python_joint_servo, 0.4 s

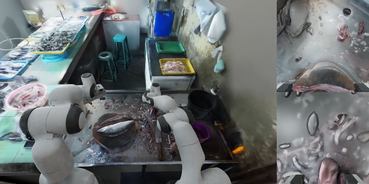R joints 20 65 -9 -66 11 131 69, 737 -139 70, 2 1 -100, -26 -97 -1, 46. L joints -9 13 14 -120 -4 132 14, 571 370 287, -1 0 -100, 63 -78 -1, 75. Camera -86 -12 1129, 68 2 -73, 4 -100 1
right.servo_j([0.345, 1.142, -0.160, -1.146, 0.199, 2.292, 1.200])
right.gripper.move(0.046)
left.servo_j([-0.161, 0.223, 0.251, -2.098, -0.072, 2.309, 0.239])
left.gripper.move(0.075)

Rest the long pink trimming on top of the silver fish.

right.servo_j([0.351, 1.152, -0.178, -1.118, 0.200, 2.248, 1.210])
left.gripper.move(0.076)
